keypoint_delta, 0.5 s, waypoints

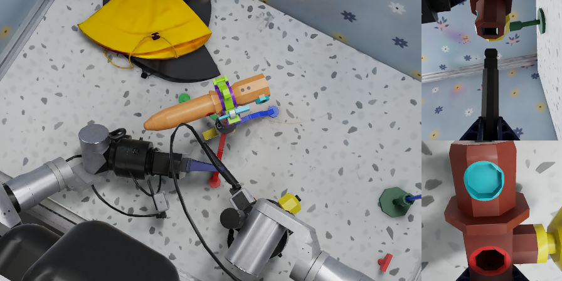R 139 1206 19, 15 99 7, 79 -17 59, 26. L 20 1190 157, 98 -5 -18, 8 98 17, 13. Camera 1317, 0 98 18, 100 0 0

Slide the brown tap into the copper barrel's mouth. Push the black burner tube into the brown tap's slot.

R500500500520496515479504485 L504499495500487497502513501
